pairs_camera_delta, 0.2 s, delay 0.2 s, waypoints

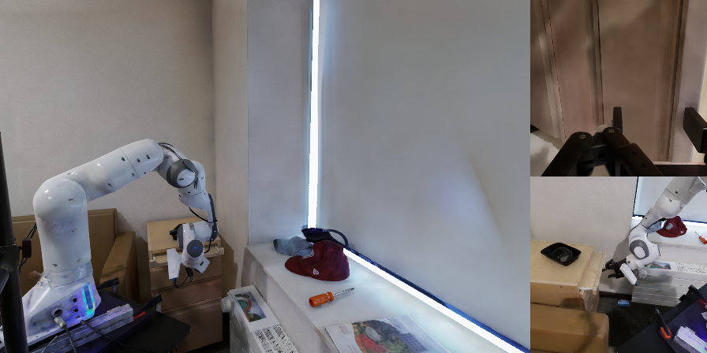R -408 468 1365, -34 49 80, -23 -87 44, 57. Camera 579, 1 -99 -13

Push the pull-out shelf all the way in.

position x=-28 y=-1 z=+44 rotation rx=+1.5 ry=-0.9 rz=-0.4 grip=-1
